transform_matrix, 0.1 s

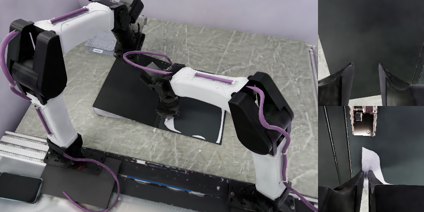R 224 31 22, 25 -3 -97, -6 -100 2, 8. L 370 205 114, 32 -2 -95, -6 -100 0, 39. Camera -107 -7 717, 46 10 -88, 21 -98 0
right matrix: 0.968 -0.055 0.246 0.224 -0.048 -0.998 -0.034 0.031 0.248 0.021 -0.969 0.022; gripper: 0.008
left matrix: 0.945 -0.064 0.320 0.370 -0.062 -0.998 -0.019 0.205 0.320 -0.002 -0.947 0.114; gripper: 0.039

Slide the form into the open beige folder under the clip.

right matrix: 0.968 -0.055 0.245 0.224 -0.048 -0.998 -0.033 0.031 0.246 0.020 -0.969 0.022; gripper: 0.024
left matrix: 0.945 -0.065 0.319 0.370 -0.062 -0.998 -0.019 0.205 0.320 -0.002 -0.947 0.114; gripper: 0.040
